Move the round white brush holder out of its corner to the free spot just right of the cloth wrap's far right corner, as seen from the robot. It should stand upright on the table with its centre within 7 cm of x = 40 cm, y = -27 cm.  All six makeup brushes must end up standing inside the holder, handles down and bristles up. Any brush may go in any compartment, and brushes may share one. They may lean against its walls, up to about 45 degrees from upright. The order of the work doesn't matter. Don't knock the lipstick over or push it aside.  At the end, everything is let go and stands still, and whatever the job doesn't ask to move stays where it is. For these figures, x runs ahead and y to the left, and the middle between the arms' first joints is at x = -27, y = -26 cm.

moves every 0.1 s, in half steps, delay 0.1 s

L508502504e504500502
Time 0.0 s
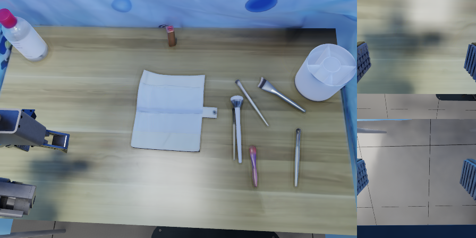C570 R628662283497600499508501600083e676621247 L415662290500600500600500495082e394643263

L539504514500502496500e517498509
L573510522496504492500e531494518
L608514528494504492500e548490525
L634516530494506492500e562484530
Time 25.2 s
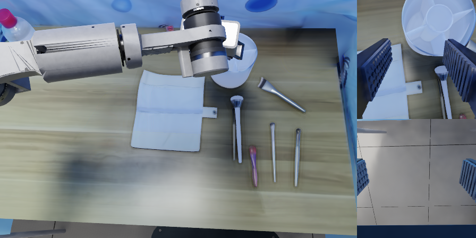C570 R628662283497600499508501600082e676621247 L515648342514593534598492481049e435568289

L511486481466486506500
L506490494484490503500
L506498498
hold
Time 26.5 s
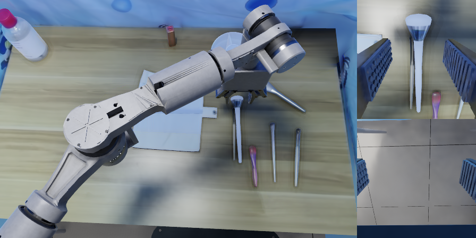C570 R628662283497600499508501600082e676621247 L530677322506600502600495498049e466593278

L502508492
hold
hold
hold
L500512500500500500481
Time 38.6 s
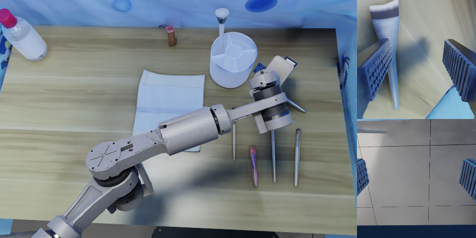C570 R628662283497600499508501600082e676621247 L559680340536583542555445563049e465617271

hold
hold
L504502506500498500471
L511504511500498500471
L515508513500500500480
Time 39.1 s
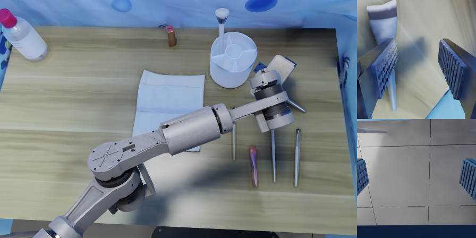C570 R628662283497600499508501600082e676621247 L560680341536583542554445563030e467616271

L519510515
L513512513502498500506
L507510512
L502516506
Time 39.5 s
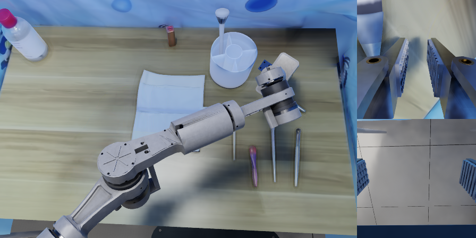C570 R628662283497600499508501600082e676621247 L563683344537583542553444564018e471612269

L498516504
L500518500e510488497
L500520500e510488497
L496516504
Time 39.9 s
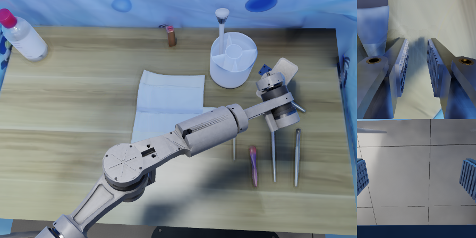C570 R628662283497600499508501600082e676621247 L564687343536583542553444564018e473610269

L496512504
L496506496
L493502490e479484521
L487500487e468480530
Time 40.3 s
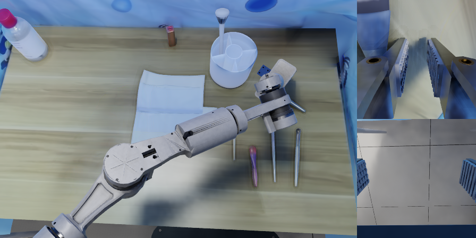C570 R628662283497600499508501600082e676621247 L564689343536583543553444564018e472609270

L477500487
L479500485
L481500483
L483500483
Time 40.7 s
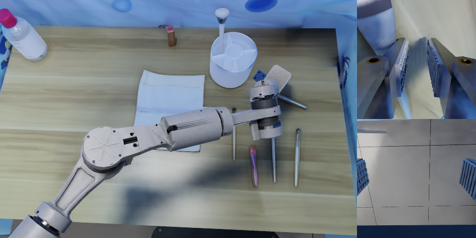C570 R628662283497600499508501600082e676621247 L560688340536583543553444563018e464607276

L481500483
L481500483e475486517
L483502481e477486515
L481500483
